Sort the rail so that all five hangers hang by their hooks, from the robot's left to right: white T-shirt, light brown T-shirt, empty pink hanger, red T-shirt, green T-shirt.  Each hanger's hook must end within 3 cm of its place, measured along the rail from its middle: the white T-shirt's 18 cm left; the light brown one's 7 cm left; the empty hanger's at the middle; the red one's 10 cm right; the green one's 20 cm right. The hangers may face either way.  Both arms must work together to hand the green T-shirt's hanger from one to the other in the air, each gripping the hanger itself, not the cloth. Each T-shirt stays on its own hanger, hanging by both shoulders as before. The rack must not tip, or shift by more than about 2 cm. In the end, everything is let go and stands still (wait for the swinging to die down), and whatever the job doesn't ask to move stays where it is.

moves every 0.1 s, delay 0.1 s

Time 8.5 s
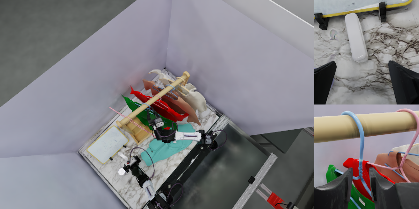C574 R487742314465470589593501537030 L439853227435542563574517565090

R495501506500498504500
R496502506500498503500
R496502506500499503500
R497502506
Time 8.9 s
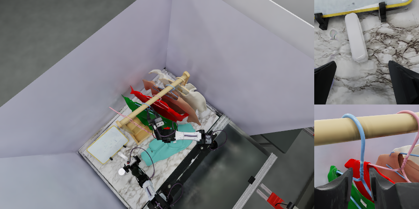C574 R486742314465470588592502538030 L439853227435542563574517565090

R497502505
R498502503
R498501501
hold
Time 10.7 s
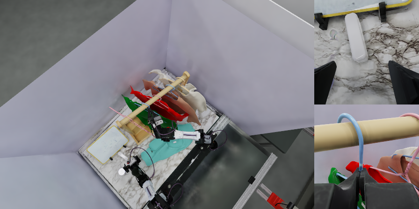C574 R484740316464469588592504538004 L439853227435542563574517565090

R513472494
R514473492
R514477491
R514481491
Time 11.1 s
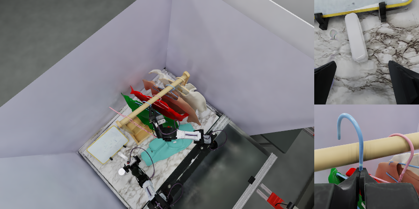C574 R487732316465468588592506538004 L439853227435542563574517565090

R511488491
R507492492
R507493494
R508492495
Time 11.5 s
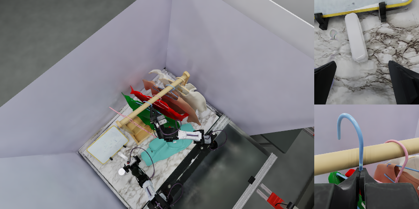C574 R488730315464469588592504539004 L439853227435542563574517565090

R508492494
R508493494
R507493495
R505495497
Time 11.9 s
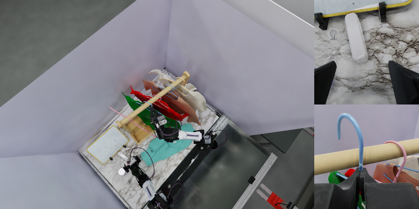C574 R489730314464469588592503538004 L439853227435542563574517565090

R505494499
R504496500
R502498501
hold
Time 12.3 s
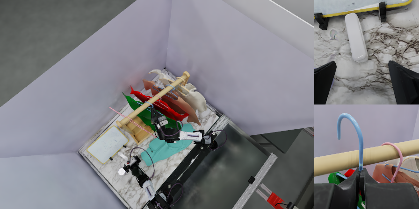C574 R490728314465469588592504538004 L439853227435542563574517565090

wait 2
R502500499 L500491500
R505499497 L499482500
R511498494 L502457503502501502500
R519493491 L503430508504503505500
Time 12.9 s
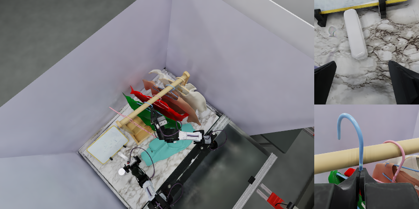C574 R489730314464470588593502538004 L440853226436545562574516565090

R532484487500500504496 L511405518507505509500
R542477486500500507496 L520398522508507510500
R551478482497499509496 L532406522506508509500
R555483478494497510496 L537416519504508508500
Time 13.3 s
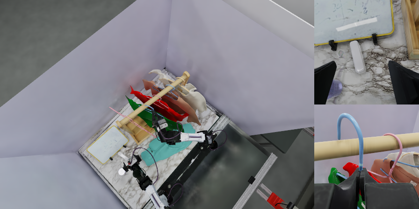C574 R493731309462471588592499539004 L444825234436531571577517562090

R558482471493490508496 L541420517504507509488
R559480467493484507496 L543419515505507511488
R564474471496478505496 L547417512508507512480
R567472476500475503496 L548414509510506513488
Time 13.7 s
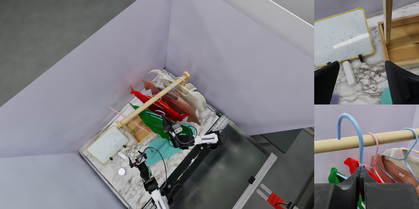C574 R510726300455473585588505548004 L459800243444519580583520553077

R566480486502476501496 L550413505512506513481
R561489491502477500496 L551412501513506512488
R555503494500479497496 L552412496514505511481
R550513495499480495496 L553413491515505511488
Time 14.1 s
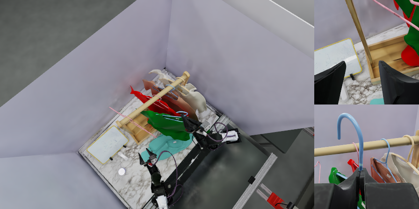C574 R538715298442470576577512563004 L478775248454502589587523544055

R545523485500476492496 L554414485515505509483
R543529478501472490496 L553416480516504508490
R529531464502466490496 L551416473516504505493
R516529453502463491496 L551419470516504503500
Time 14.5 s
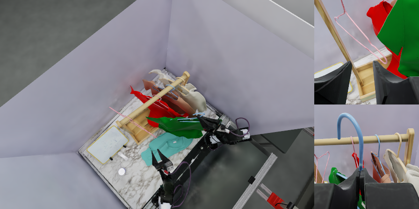C574 R559716296428470562562510578004 L500750247467484593590523536037

R496526443502460492496 L550423465514504501500
R484522437503459494496 L550427462513504499500
R473517432503461496496 L550435455508504496500
R472511428502461499496 L548441450505504493500
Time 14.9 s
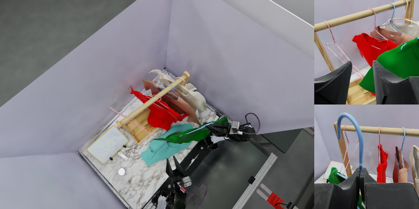C574 R566720282409471530530506595004 L523726237480469593595518526037

R467503425499465501496 L543455447498505492500
R463496428497472503496 L537469448492505493500
R454495429496481503496 L522485460489502497500
R448495427496485503496 L510495471489499500500
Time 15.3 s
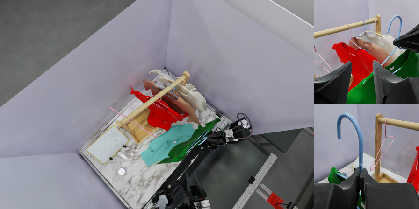C574 R558723261404473496495503600004 L545710220494469595599508509037

R451497432496491503496 L497502486491495502500
R457495441495495504496 L492502493494495503500
R468494454494498505496 L491500498497496502500
R477488467493500507496 L493498499499498502500
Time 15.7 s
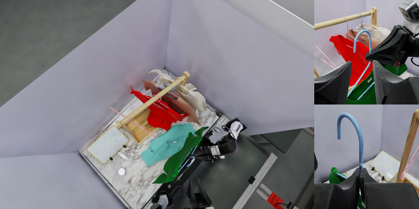C574 R543727236405477480479500598004 L547711215493476597599508509037

R484487480493502507496 L495497499
R488490486494503505496 L496497499
R491493491495503504496 L496497500
R492494494496503503496 L498498500
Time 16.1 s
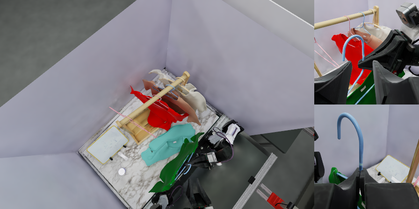C574 R538726228406474479478503597004 L546710215491477597599508511037

R494495498497503503496 L499498500
R495495499497503503496
R496496500497502502496
R496497499497502502496
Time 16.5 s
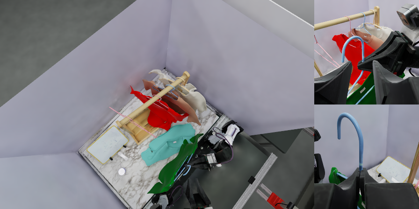C574 R538725227406473480478503598004 L545710215491477597599509511037

R496498499497502502496
R496498499497502502496
R496499499
R496500498
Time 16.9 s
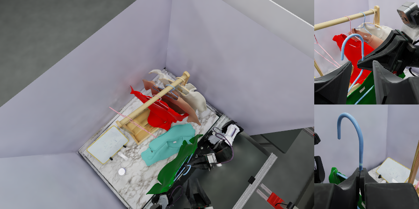C574 R537724228406471482479505598004 L545710215492477597599510511037

R498500499
hold
hold
hold
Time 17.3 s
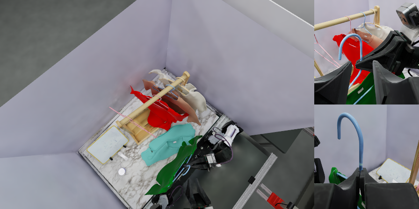C574 R536724227406470483480506598004 L545710215492477597599510511037

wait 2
L499501504
L498502507500499500500
L496505519500498499494
L494507528500498497494
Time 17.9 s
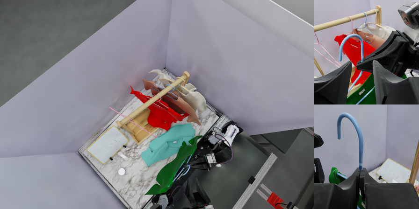C574 R536724227406470483480506598004 L544710216490477597599511513036

L495509538500499497491
L503512544500502498494
L510513539499504499494
L511512531498505498500
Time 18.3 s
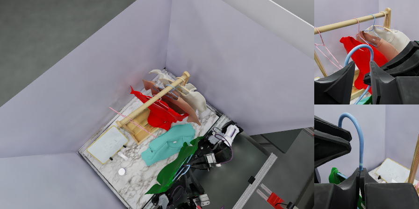C574 R536724228406470485482506598005 L539711227483475595598510520026

R501500495502497500496 L511509518498506497500
R500501491502495500496 L510510515498503498500
R499502489503495500496 L508511513497501499488
R498502488503495500496 L508511512497500500488
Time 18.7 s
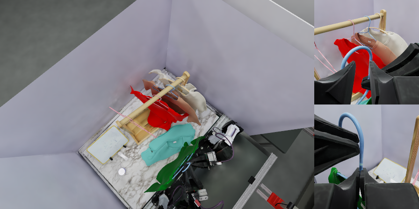C574 R537724231405470488485508599004 L539711231488475596599507514023

R498503487503495500496 L506511511497499500479
R499503487503495500496 L503511511497497500486
R499503486503494500496 L501510510497496500493
R499502485503494500496 L497510509497494500500
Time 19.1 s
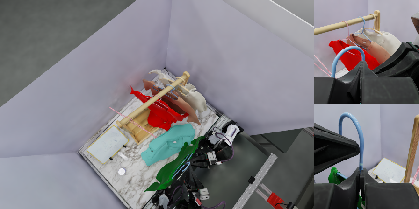C574 R537724231405470489486508599004 L542711232493474596599508510000

R499502485503494500496 L497510508497494500500
R499502485503494500496 L497510508497494500500
R499502485503494500496 L497510509497494499500
R499502485503494500496 L497510509497494499500
R499502485503494500496 L497510509497494499500
R499502485503494500496 L497510508497494500500
R499502485503494500496 L497510508497494500500
R499502485503494500496 L497510508497494500500
R499502485503494500496 L497510508497494499536
R499502485503494500496 L497510509497494499536
R499502485503494500496 L498510508497494499530
R498502494 L500508505497496499500
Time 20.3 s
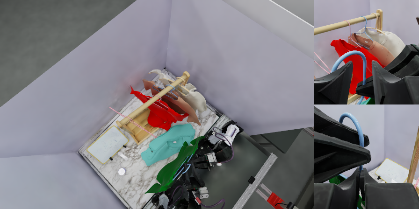C574 R537724228406470484481506598004 L541712234490475596599508512035

L499504501499498499500
L500504501
L500503501
L503500495
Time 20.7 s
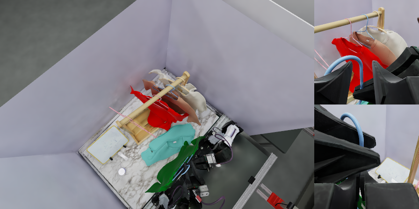C574 R536725227406471483481505598004 L541713234488476596599508514035

R500498500 L505497490501500501500
R501497500 L509492476502500502500
R501497502 L512486465504501503500
R500496505 L510486455502503503500
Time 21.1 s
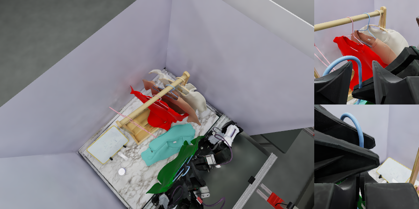C574 R536725225406471480478503597004 L543713231487476596599508515035

R500495509497503501496 L500487451501502501500
R499496514497506500496 L495489459500502500500
R498496515497507500496 L490492469499501500500
R499496511497505500496 L483492483
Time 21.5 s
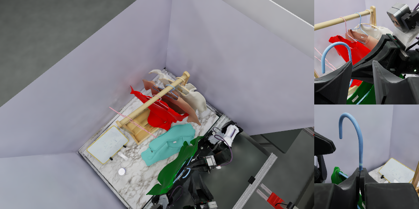C574 R537726224407472478476503597004 L550712218493477597599511509036

R501495507497503501496 L483492490
R501495504 L486492493
R501497502 L490492494
R501498500 L492492494502502499500
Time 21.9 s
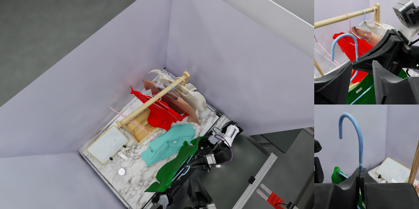C574 R536725227406471483481505598004 L547712216490479597599511513036

L493492495503502499500
L493493496503502499500
L495494497
L500496499
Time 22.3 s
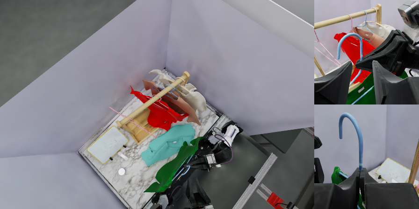C574 R536724227406470483481505598004 L545711215489478597599509513036

L505498500
L508499501501502502500
L508500502
L507500502
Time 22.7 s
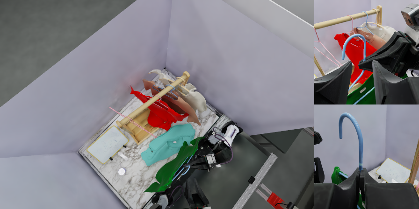C574 R536724227406470483481505598004 L543710215490477597599508512036

L506501502
L505501501
L502501500
hold
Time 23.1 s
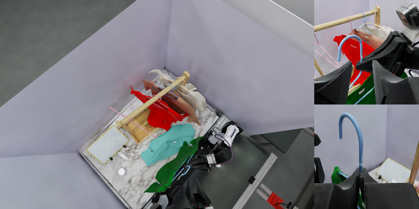C574 R536724227406470483480505598004 L545710215492477597599511511036

hold
L498500500
L498499500
hold
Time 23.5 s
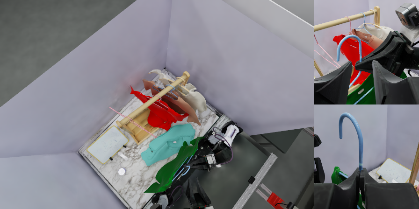C574 R536724227406470482480505598004 L546710215492477597599510511036

L498499499
L498499499
L498499499
L497499500
L496499502
L496500504
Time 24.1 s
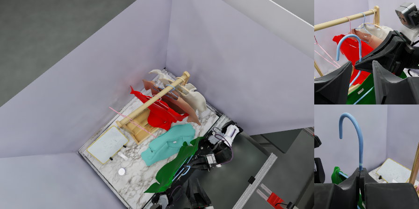C574 R537724227406470482480505598004 L546710215492477597599510511036

L495502510
L493504516501500498500
L492506526501501498492
L493508532501503497492
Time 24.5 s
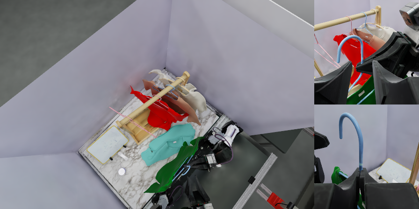C574 R537724227406470482480505598004 L544711218490477597599509513035

L495507534500504497491
L502508534500505498500
L510509529499506499500
L511509524498505500500
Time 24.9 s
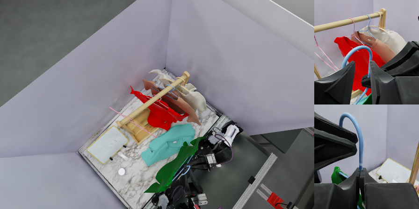C574 R537724227406470483481506598004 L539711228488475596599506514026

R500501496 L510509517498504501500
R499503493502498499497 L509510514497502502500
R498504492502497499497 L508511512497501502487
R497504491502497499497 L507511512497500503487
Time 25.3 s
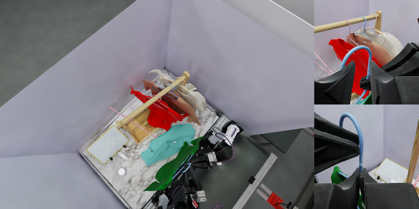C574 R537723230406470486483507598004 L540711231492474596599504509024

R498504491502497499496 L506511512497499503478
R498504491503497499497 L502511511497497503486
R498503491503497499496 L500511511496495502493
R499503490503497500496 L498510510497495502500
